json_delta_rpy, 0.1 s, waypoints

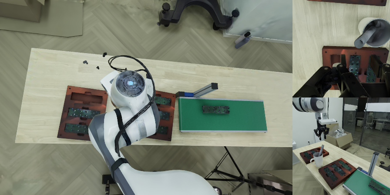R 574 176 263, 1 3 -100, -99 10 -1, 47. Camera 454 204 1004, 20 -18 -96, -3 -98 18

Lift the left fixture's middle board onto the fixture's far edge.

{"arm": {"position": {"x": 2.3, "y": -0.6, "z": 2.4}, "rotation": {"roll": -0.1, "pitch": 0.7, "yaw": 0.6}, "grip": 0.54}}
